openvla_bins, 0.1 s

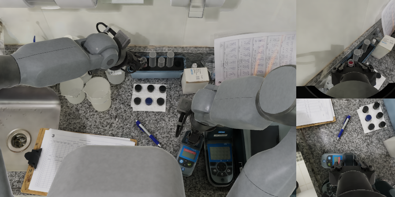R 142 128 1181, -5 38 92, 34 -86 38, 39. L -17 -131 1246, 41 -4 91, 71 64 -29, 24. Camera 1183, 0 -40 -92

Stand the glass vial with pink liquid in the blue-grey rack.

128 128 128 128 128 128 82 128 129 129 128 128 128 38
